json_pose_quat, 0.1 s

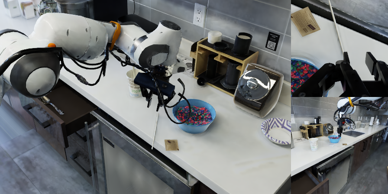R 641 -191 131, -1 15 -99, -14 98 15, 34. Camera -214 -676 884, 69 42 -59, 52 -85 0
{"arm": {"position": [0.641, -0.191, 0.131], "rotation": [0.001, 0.068, -0.995, -0.076], "gripper": 0.034}}

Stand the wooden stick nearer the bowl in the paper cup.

{"arm": {"position": [0.614, -0.206, 0.078], "rotation": [0.001, 0.196, -0.981, 0.000]}}
